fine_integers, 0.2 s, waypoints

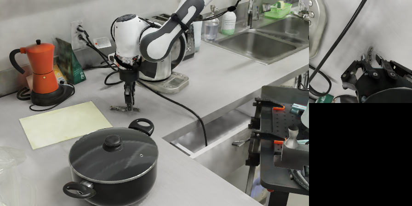R 660 -87 21, -2 0 -100, -16 99 0, 45. Camera 276 1111 751, 21 -84 -50, -97 -24 0
66012,-8676,2140,2569,-31101,-39,4493

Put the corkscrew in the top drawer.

66832,-8533,1333,2638,-31238,-27,4417
